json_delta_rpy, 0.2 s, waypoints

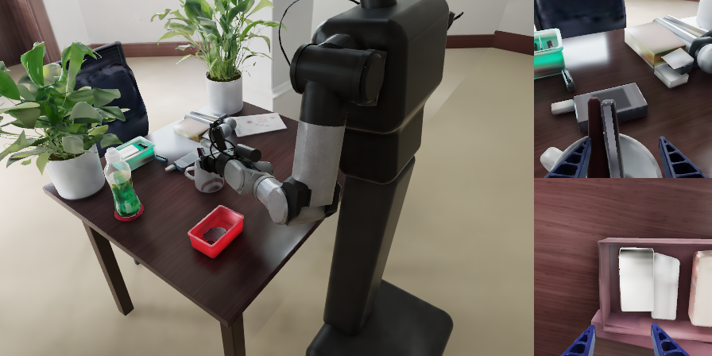R 268 -290 102, 12 19 -98, 16 -97 -17, 42. L 467 102 110, 89 -36 -29, -38 -93 0, 52. Camera -315 841 843, 47 -63 -62, -81 -59 0

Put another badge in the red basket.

{"right": {"position": {"x": 0.2, "y": -0.1, "z": 0.0}, "rotation": {"roll": 0.0, "pitch": -0.1, "yaw": 0.0}, "grip": 0.40}, "left": {"position": {"x": -13.1, "y": 6.0, "z": 16.7}, "rotation": {"roll": 0.1, "pitch": -0.1, "yaw": -0.1}, "grip": 0.67}}
